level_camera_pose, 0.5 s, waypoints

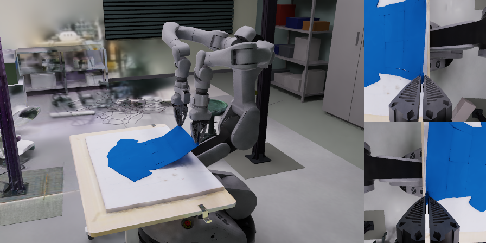R -13 709 1910, -5 100 -1, -94 -5 -34, 8. L 74 701 1644, -7 100 -3, 94 7 34, 8. Camera 828, 0 34 94, 100 0 0
R497677727495600499406495466008 L518675661493600497594507534008

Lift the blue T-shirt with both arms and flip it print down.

R502695728495600498406495466000 L524694663495600497594506534000
